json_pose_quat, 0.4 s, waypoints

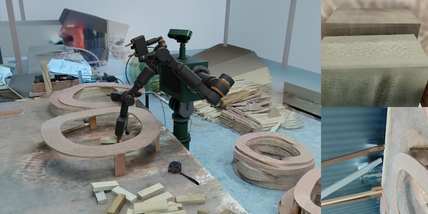R 175 -491 466, 96 4 -26, -26 1 -97, 72. L 476 84 51, 17 -10 -98, 52 85 0, 41. Base. Head 30 45. Camera 992 1623 841, -43 -84 -34, -89 46 0
{"right": {"position": [0.175, -0.491, 0.466], "rotation": [0.442, -0.568, 0.554, -0.418], "gripper": 0.072}, "left": {"position": [0.476, 0.084, 0.051], "rotation": [0.099, 0.270, 0.958, -0.027], "gripper": 0.041}, "base": [0.000, 0.000, 0.000], "head": [0.524, 0.784]}

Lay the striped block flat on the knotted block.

{"right": {"rotation": [0.442, -0.568, 0.555, -0.418]}, "left": {"position": [0.474, 0.182, 0.171], "rotation": [0.065, 0.159, 0.985, -0.022], "gripper": 0.060}, "head": [0.524, 0.783]}
